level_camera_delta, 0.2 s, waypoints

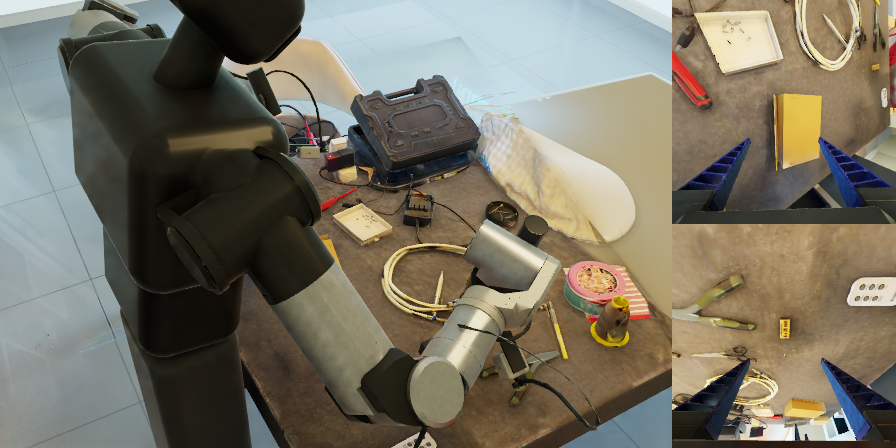R 200 945 806, -11 98 18, -86 0 -52, 103. L -87 941 1158, 43 85 -30, 23 -43 -87, 102. Camera 1019, 0 63 77, 100 0 0

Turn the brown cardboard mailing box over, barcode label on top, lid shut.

R500500500500500500501 L492503511502501501501
